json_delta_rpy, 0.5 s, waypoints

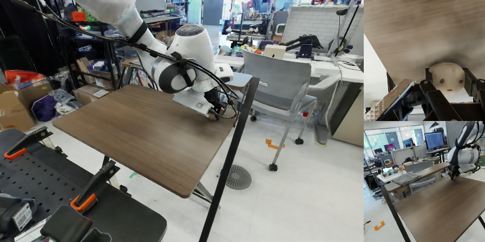R 779 -169 19, 40 -7 -91, 18 98 0, 44. Camera 229 -383 393, 69 45 -57, 53 -85 -2

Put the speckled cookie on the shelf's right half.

{"arm": {"position": {"x": -5.3, "y": 9.8, "z": 57.2}, "rotation": {"roll": -0.1, "pitch": -1.3, "yaw": 0.9}, "grip": 0.05}}
